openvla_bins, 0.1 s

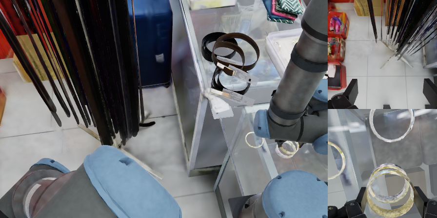R 434 122 1098, 0 55 83, 100 1 -1, 66. L -463 -152 608, -6 10 99, 99 -14 7, 88. Camera 1032, 0 -55 -83

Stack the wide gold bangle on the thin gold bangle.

128 130 130 128 128 128 162 128 128 128 128 128 128 255
